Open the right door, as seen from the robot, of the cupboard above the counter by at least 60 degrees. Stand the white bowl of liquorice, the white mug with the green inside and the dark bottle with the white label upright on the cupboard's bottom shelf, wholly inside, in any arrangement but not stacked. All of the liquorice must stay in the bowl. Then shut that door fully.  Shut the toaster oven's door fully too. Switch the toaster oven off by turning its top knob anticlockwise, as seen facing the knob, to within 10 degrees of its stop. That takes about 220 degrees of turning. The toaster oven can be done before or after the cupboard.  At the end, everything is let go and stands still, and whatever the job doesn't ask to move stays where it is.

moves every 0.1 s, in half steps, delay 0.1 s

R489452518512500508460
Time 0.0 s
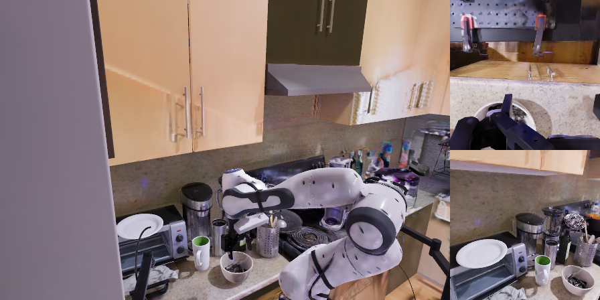C516 R515674474510599493415505447087e594585397

R476404535526500518460
R469354554537500526461
R471322564546500528472
R476312569548500530482
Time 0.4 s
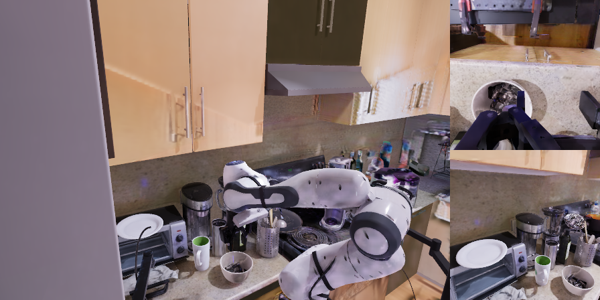C516 R511662478502600503415503447058e596588394

R479314573550502530492
R479320575548502528500
R479324577547502526500
R478326579547502526500
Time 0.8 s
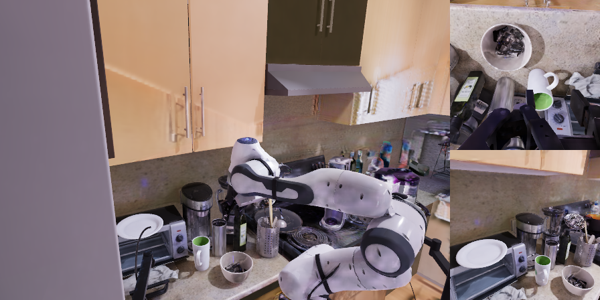C516 R506635488485595528415502448045e600593388

R476324580547502526500
R474324580547500526500
R474324580547500524500
R474324582547500524500
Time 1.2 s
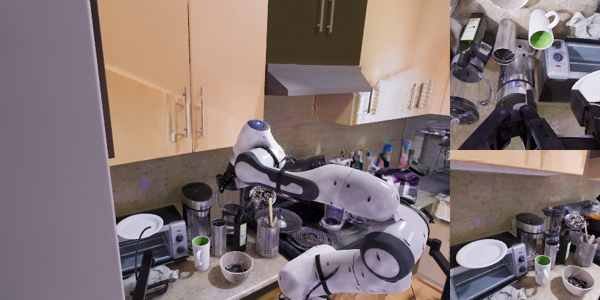C516 R500607500469580552414500449045e599595386

R473324584547500524500
R469322587545500524500
R467322589545500522500
R465326590545500522500
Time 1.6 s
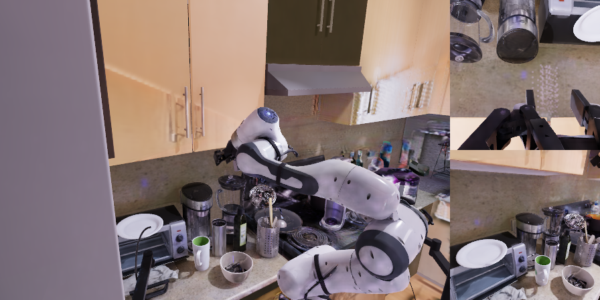C516 R496584509459562567414499449045e596593386

R465328590545500522500
R470346579542500519500
R476360569537502516500
R485406550526502508500
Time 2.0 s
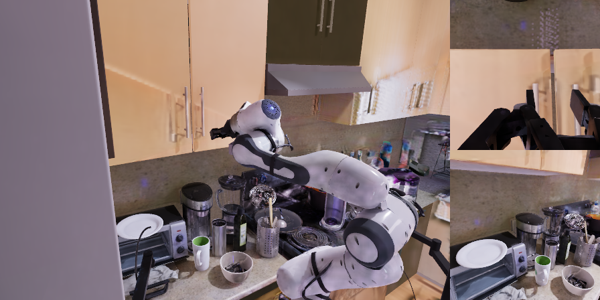C516 R491558520451536580414498449045e591589390

R492442532515502503500
R493470519508500499500
R496480513
R498484511
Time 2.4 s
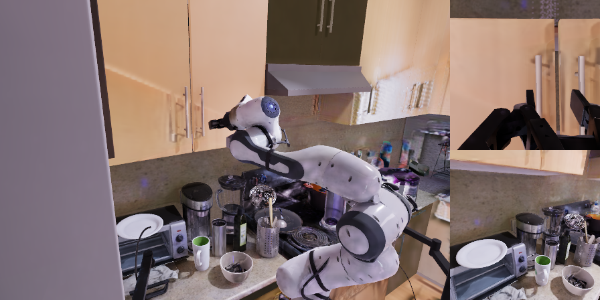C516 R490553523451531581414498449045e589587392

R500484510
R500488510
R500492510
R499496506
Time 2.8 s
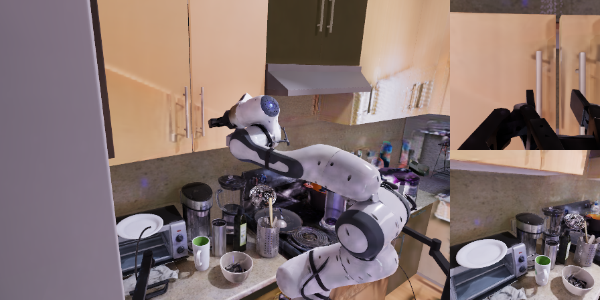C516 R490551524451531582414500448045e588586392

hold
hold
hold
hold
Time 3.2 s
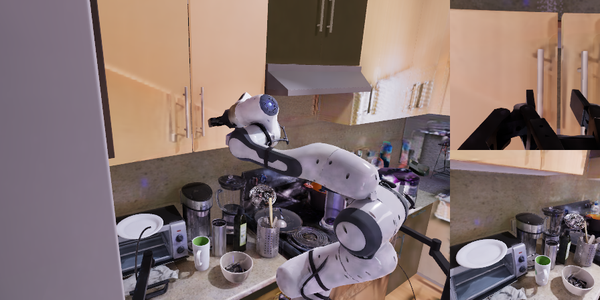C516 R489550525451531582414501449045e586584395

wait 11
R502504500
R502504500
R474500545
R445496591496500501500
R425492625
R413488646
R417490635500500502500
R427494615
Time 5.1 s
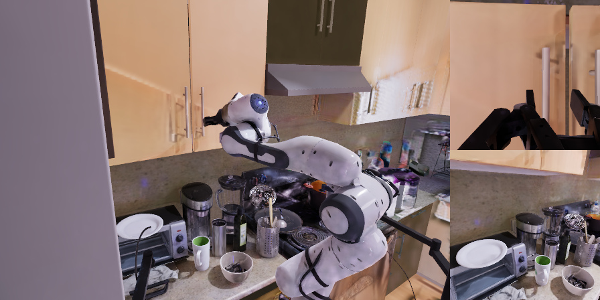C516 R481552540452532581414501449045e580579404

R448490574
R467486541
R481480518
R487480508
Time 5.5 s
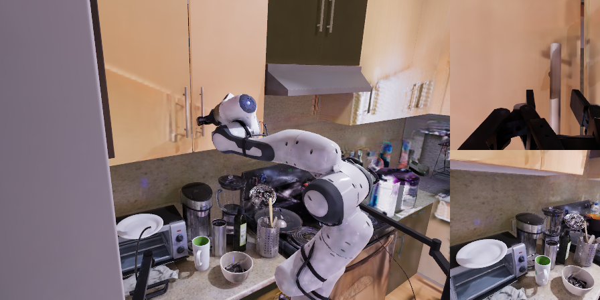C516 R476553549452532581414501449045e574576412

R491484506
R491490508
R491494508
R493496507
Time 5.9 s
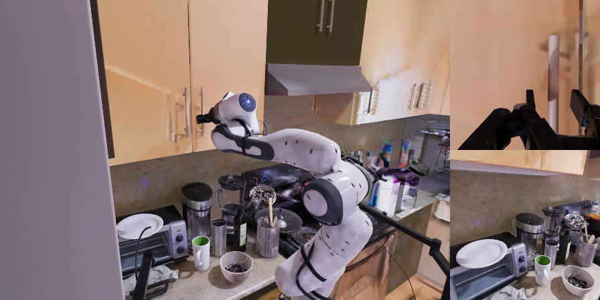C516 R475551549451531582414501449045e574576413

R495498507
R499498504
hold
hold
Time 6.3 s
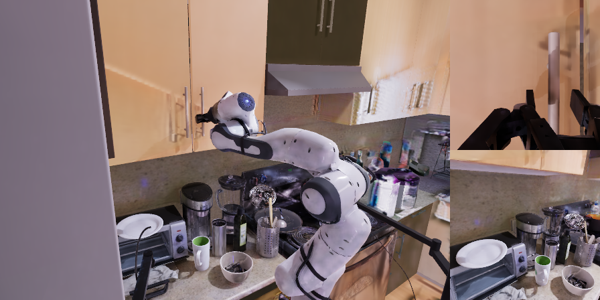C516 R475551550451531582414500449045e573575414

hold
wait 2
R502502498502500500460
R502502498502500500460
R502502498502500500460
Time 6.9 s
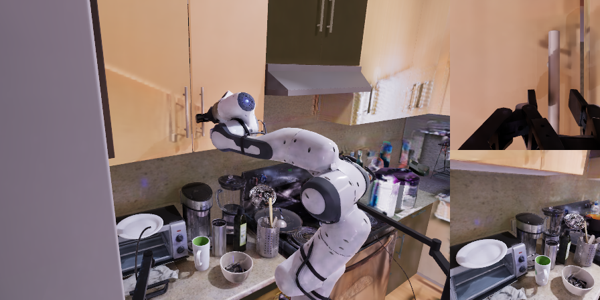C516 R474551550451531582414500449036e573575414

R502504498500500500469
R502506498500500500479
R502506498500500500486
R502506498500500500486
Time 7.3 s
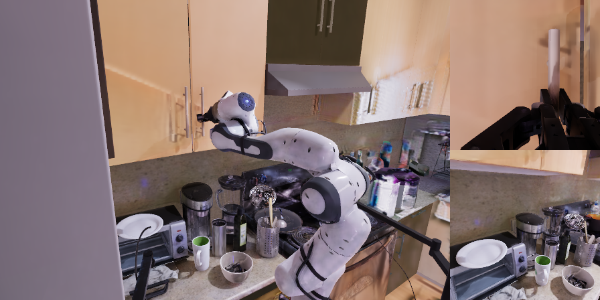C516 R474550550451530582414500449013e573575414

R502506498500500500486
R502506498
R502506498
R502506498
R502506498
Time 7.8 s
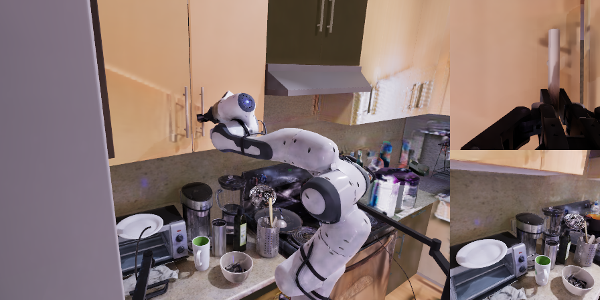C516 R474550550451530582414500449013e573575414

R525502467
R547498437500502498490
R583496399500502500490
R613496372
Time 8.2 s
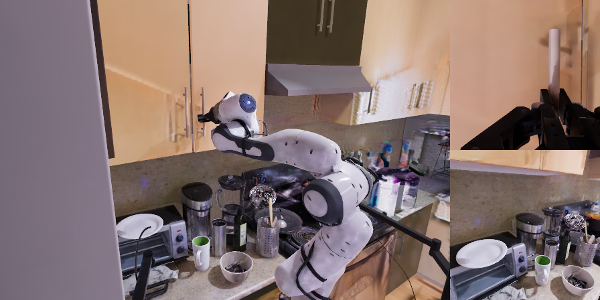C516 R478550546452529583414501449013e577578408

R639494359
R657494356
R663490369501492504490
R664488383501486504490
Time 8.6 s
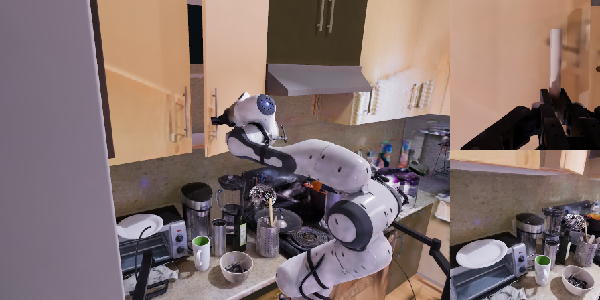C516 R496550528454530584412501452013e589587394

R669484398501476506490
R672482408501468506490
R679478425503462506490
R684476436503460506490
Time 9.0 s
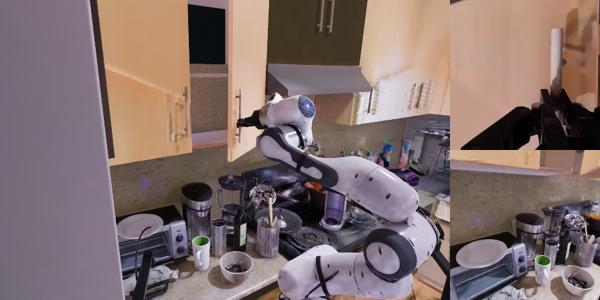C516 R518550516448529580416501446013e605599385

R687474454503460506490
R687472468505460505490
R689472486505460503490
R687470499505460503490
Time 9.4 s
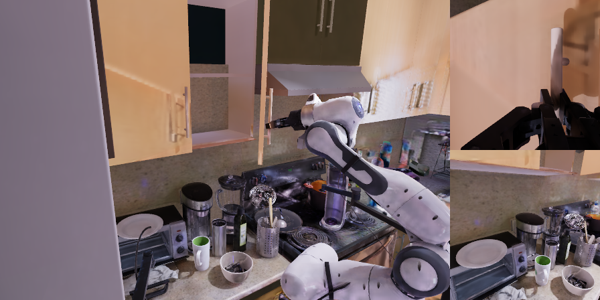C516 R550550511435528570427500432013e625615388

R684472515502458502490
R680472526502458500490
R665478537502458500490
R652482544502460498490
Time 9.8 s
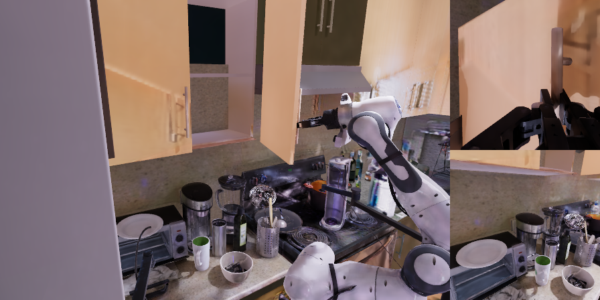C516 R574550514425528561437499423013e634622396

R617494542501464496490
R586506539499466492490
R553506523498476490490
R529506513498484488490
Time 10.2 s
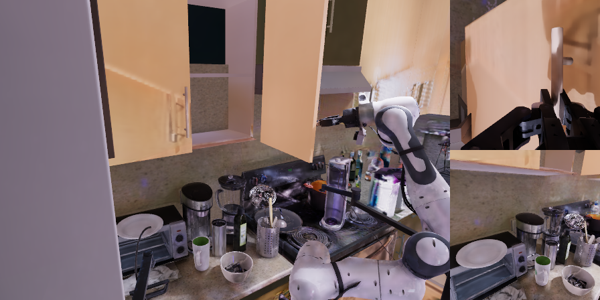C516 R591550521416526547451499413013e641623410

R513508506498490488490
R506508501498494488490
R504506501498494488490
R506506501498494490490
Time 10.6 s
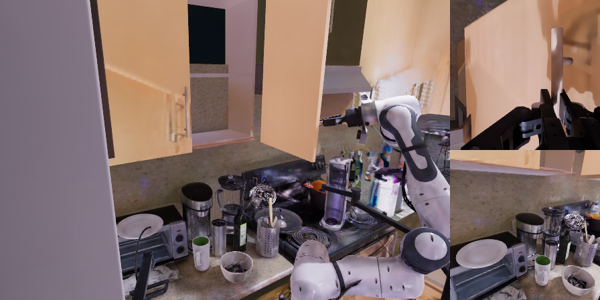C516 R592550521415527546452499412013e642623413

R506506501498494490490
R506506501500494490490
R506506501500494490490
R506506501500494490490
R506506501501494492520
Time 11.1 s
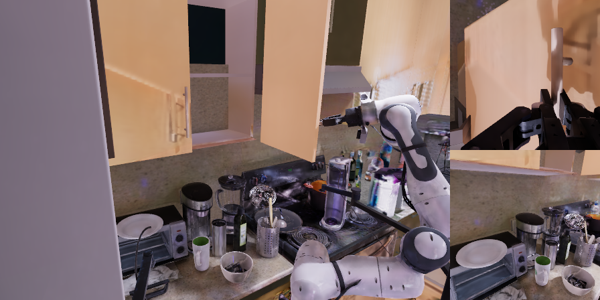C516 R592550521415527545452499412013e641622413

R506506501501494492520
R506506501501494492520
R507504503501494492518
R506498509501498496508
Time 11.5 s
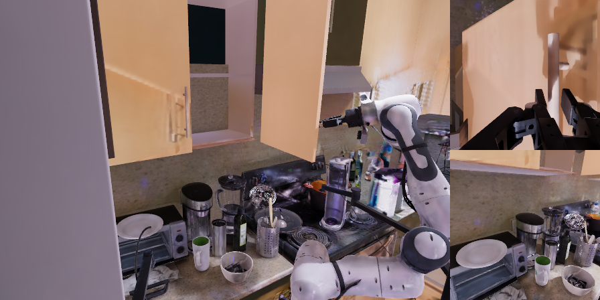C516 R592551520415529544454499411029e641622413

R502494512
R498494513
R496494509
R529478493
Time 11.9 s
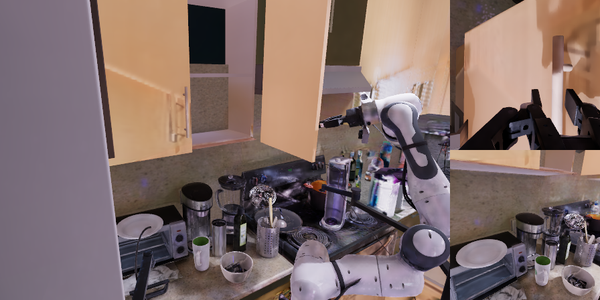C516 R593551521416531544454501411033e641621413

R565464476501500504500
R573464456
R569472443500500502500
R522496431495504497500
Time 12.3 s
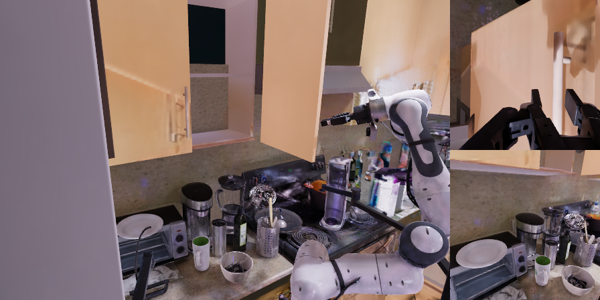C516 R602548517416531545453501412033e640619413

R480514422492510491500
R430536407487522486500
R397556393485536482500
R374578401483546483500
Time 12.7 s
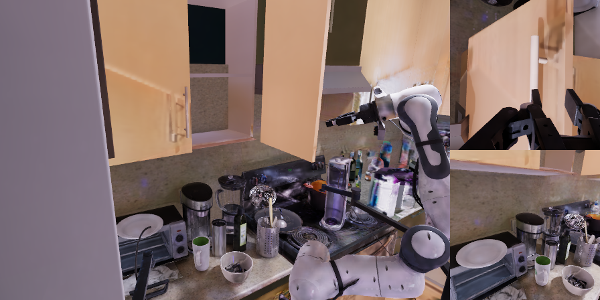C516 R597549506421539548448501414033e635618404

R365594419485554484500
R365614460487556486500
R364628492488556490500
R370638524490552492500
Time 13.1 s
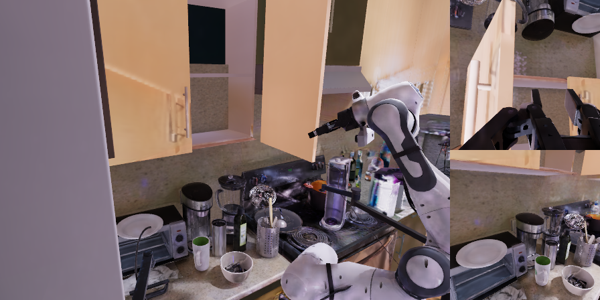C516 R580559498438551559432501427033e625618386

R377642541492550491500e420532409
R384644545497548492500e421526421
R390644544499548492500
R398646541498548490500
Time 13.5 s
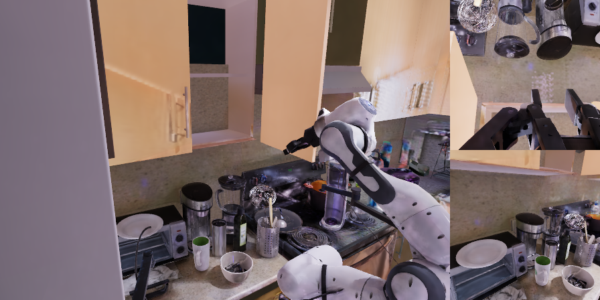C516 R558580505456560567416500445033e612618374

R401646538500548490500
R405646536500546488500
R409648535502544487500
R412650532502542489500
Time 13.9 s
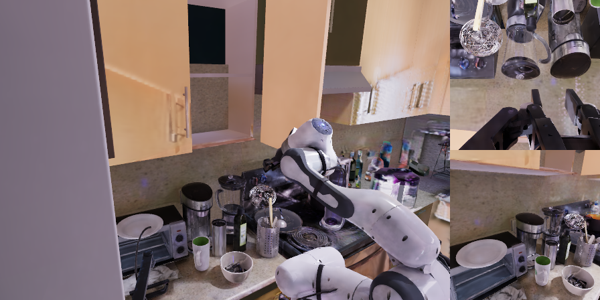C516 R541601510474566571408504462033e600615368

R414650530504542489500
R417652525504538491500
R418654521504536491500
R420656517505534493500
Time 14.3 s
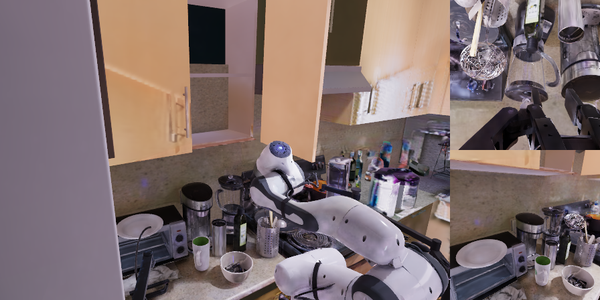C516 R529620513489568572403509476033e590611367

R419656515505532493500
R423658512505532495500
R425658510506530497500
R426660505506528497500
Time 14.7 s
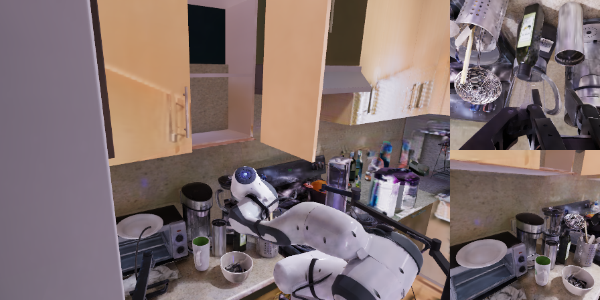C516 R515643514503569572402515489033e578604369

R425660503506526497500
R427662501506524499500
R427660499506524499500
R431656500508524499500
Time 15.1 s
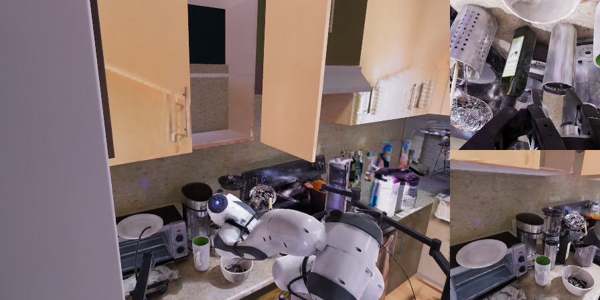C516 R500670513514568572402519501033e559599374

R435654500508522499500
R456640502508522499500
R476628504506522499500
R500586510506516501500
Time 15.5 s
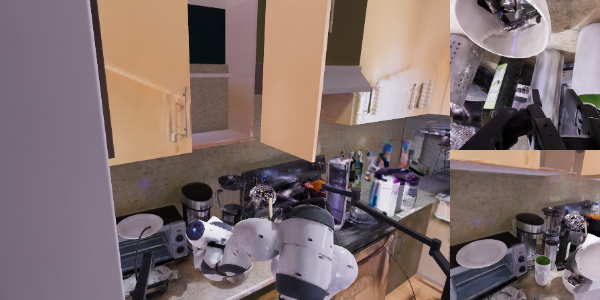C516 R489692510522567571403521510033e542599379

R513548514506512501500
R523522514506508501500
R524512510506506501500
R528512509506506499500
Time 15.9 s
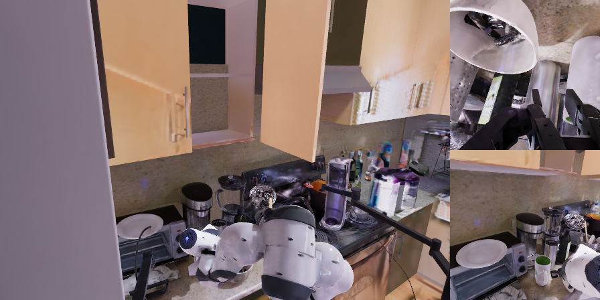C516 R488696511523567570403520513033e535600382

R530512509506506499500
R528512509506504499500
R524508510506502499500
R516502507506502499500
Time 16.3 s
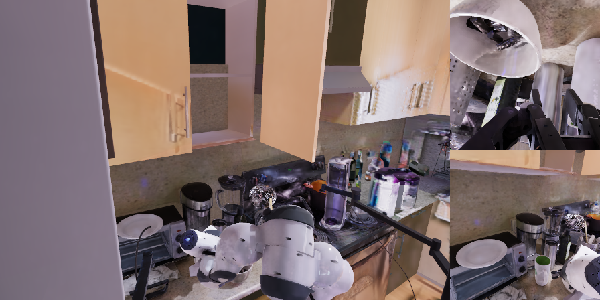C516 R490698511525568570403520515033e535600382

R509496506506500499500
R503492506506500499500
R499492504
R498494502
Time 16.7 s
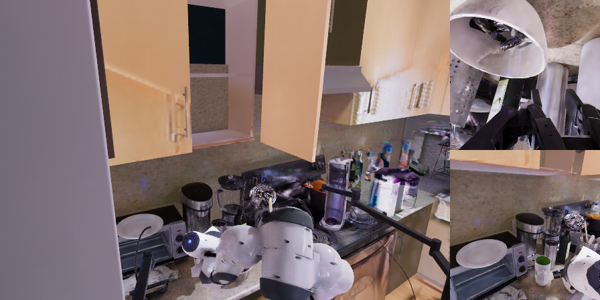C516 R491698512525566571403520516033e534601381

hold
hold
hold
R497502496
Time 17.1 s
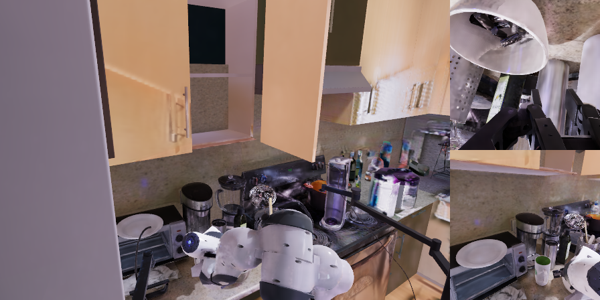C516 R491698512525565572403520516033e534602380

R497502496
R497502496
R497502496
R497500496
R497500496
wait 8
R519532513497502496508
R534562528497502496508
R536584542499502496506
R530592555
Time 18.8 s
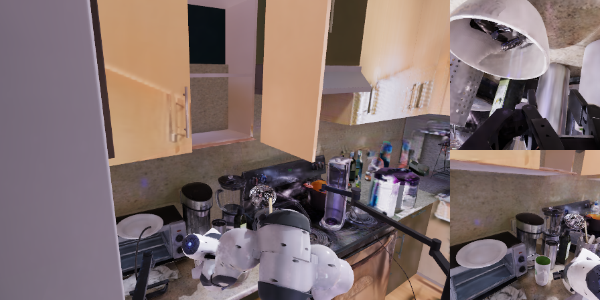C516 R493702513526565571404521516041e531603382

R523588557500500502500
R516582556
R510554543
R503530530
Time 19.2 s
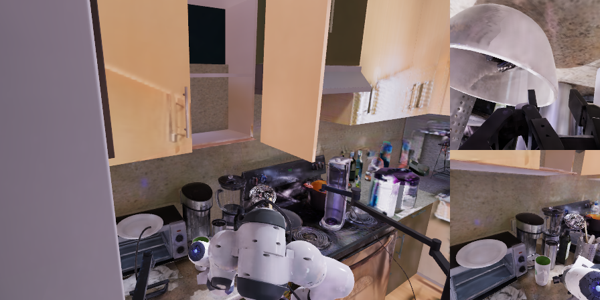C516 R496715519526567570404521516041e520606389

R500510520
R496504513506498501500
R498502513506498499500
R502502512
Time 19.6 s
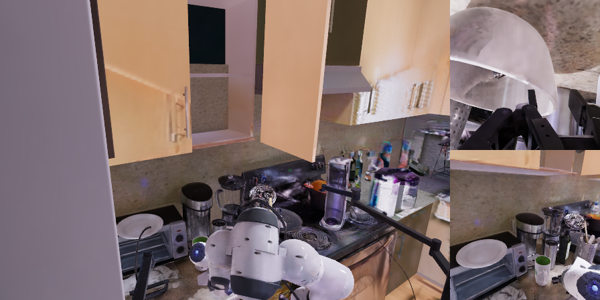C516 R496717521525567570403520516041e517607391

R504500511
R502500510
R501498506
hold
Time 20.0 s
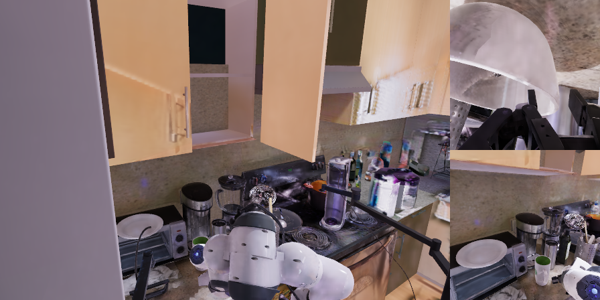C516 R497717522526565572403521516041e515609390

hold
hold
hold
hold
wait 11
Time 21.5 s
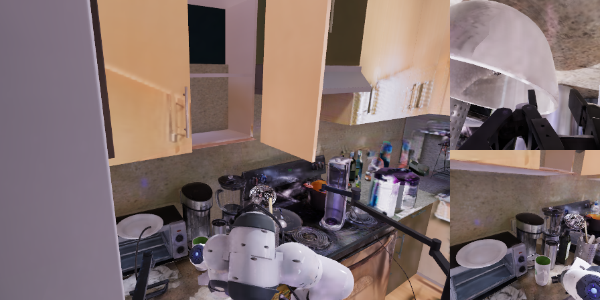C516 R497717522526565572403520516041e515609391

hold
hold
hold
hold
R502500500500500500460
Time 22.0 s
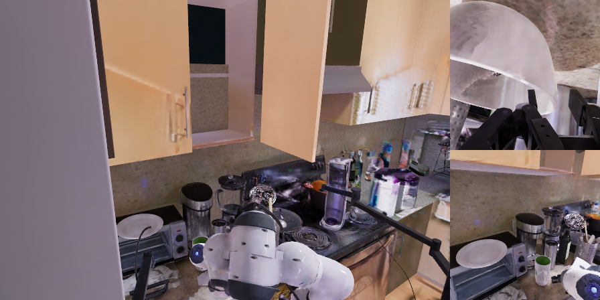C516 R496717522525565571403520516041e515609391

R502500500500500500460
R502500500500500500462
R502500500500500500473
R502500500500500500483
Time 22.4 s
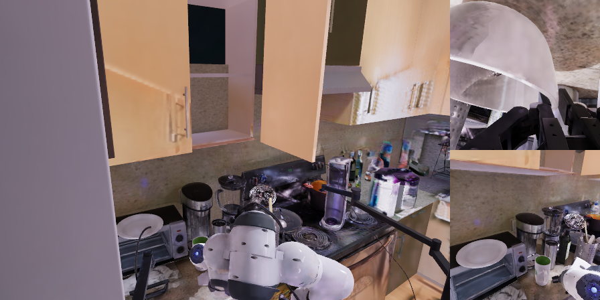C516 R497717522525565571403520516013e515609391

R500500498500498500491
R500500500500498500491
R500500500500498500491
hold
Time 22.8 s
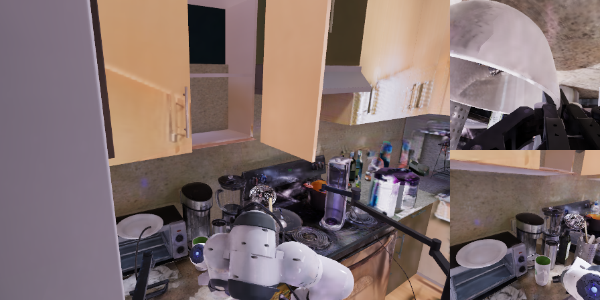C516 R497717522525566571403520516008e515609391

hold
hold
hold
R500476498
R502450498
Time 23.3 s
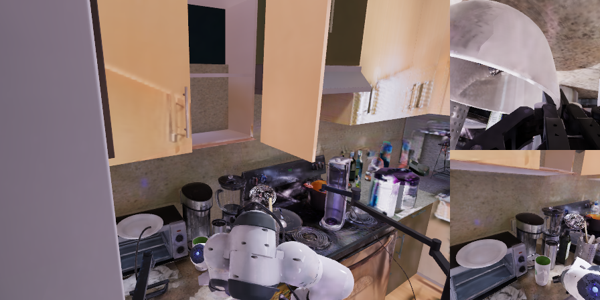C516 R497717522525566571403520515008e516608391

R502408502
R505376503500498500491
R507354507500494498491
R510348510498488498491
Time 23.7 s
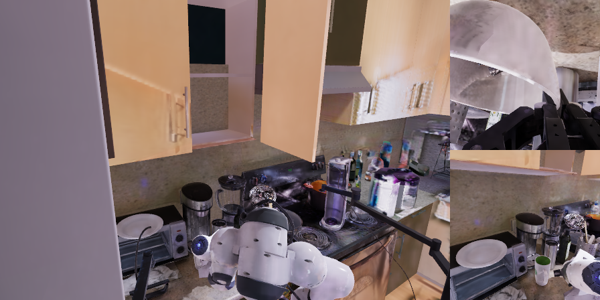C516 R497703523523566572403518514008e525603387

R509334517499480496491
R509320525501474496491
R505304530504470497491
R501294530506468497491
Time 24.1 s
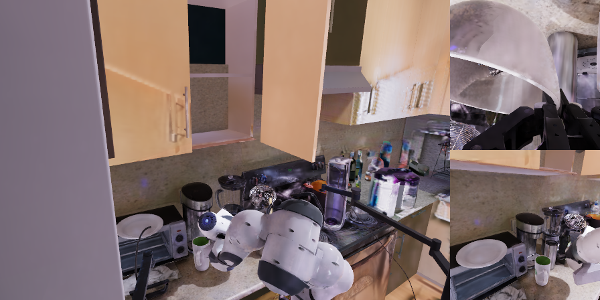C516 R499679526514567573402517503008e541595384

R499286531508466497491
R499280529508466497491
R497268531509466496491
R497258531511466496491
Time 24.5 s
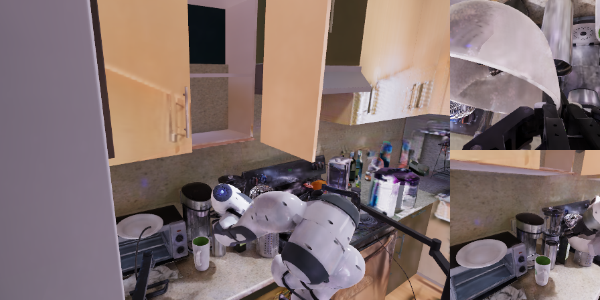C516 R500657529502568574402516488008e555591384

R501254530511466496491
R503250530511466496491
R505250530511468496491
R505250530512468498491
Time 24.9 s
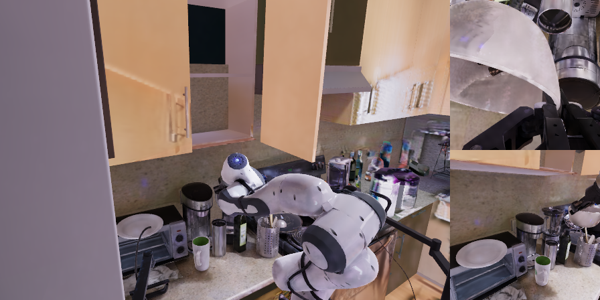C516 R503625534488567574406517470008e569587386

R504250532512468498491
R504250534510466498491
R502250534508466501491
R502250532508466501491
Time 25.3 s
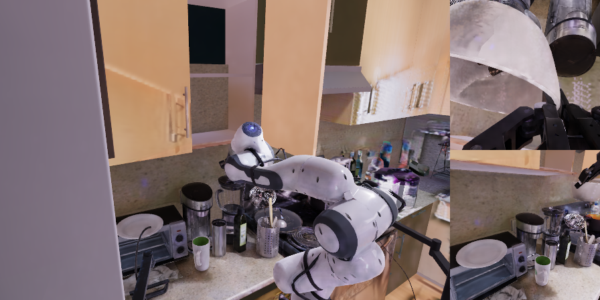C516 R506597539478565572412519456008e578584393

R501256530506466501491
R501262528506468501491
R502298520504470499491
R501330514502472500491
